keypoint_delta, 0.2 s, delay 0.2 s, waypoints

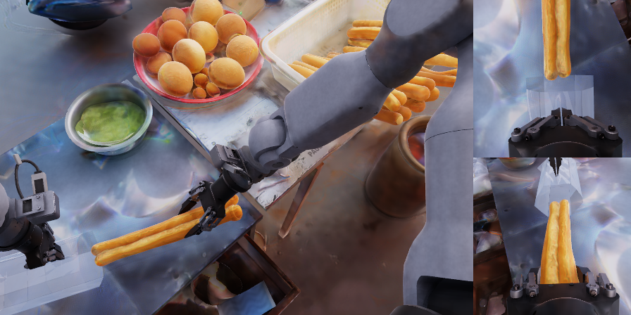R -119 784 279, -66 69 -31, -34 10 94, 56. L -364 751 196, 3 100 0, 31 0 -95, 3. Camera 856, 0 86 50, 100 0 0

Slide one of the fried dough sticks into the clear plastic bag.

R444525481491491502493489494 L499500500500500504502500495
